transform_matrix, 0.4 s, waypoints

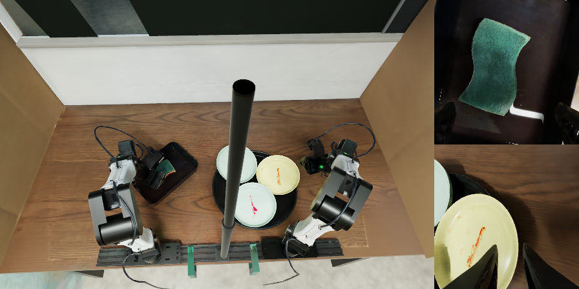R 321 -352 110, 55 36 -76, 32 -92 -20, 24. L 296 264 84, 31 -26 -91, -57 -82 4, 92. Camera -156 33 998, 54 -3 -84, -4 -100 1
right matrix: 0.771 0.323 0.550 0.321 0.133 -0.925 0.356 -0.352 0.623 -0.202 -0.756 0.110; gripper: 0.024
left matrix: 0.762 -0.567 0.311 0.296 -0.504 -0.822 -0.264 0.264 0.406 0.044 -0.913 0.084; gripper: 0.092

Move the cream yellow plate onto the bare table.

right matrix: 0.758 0.333 0.560 0.325 0.153 -0.926 0.344 -0.358 0.633 -0.175 -0.754 0.115; gripper: 0.023
left matrix: 0.727 -0.620 0.296 0.307 -0.565 -0.784 -0.255 0.265 0.390 0.018 -0.921 0.088
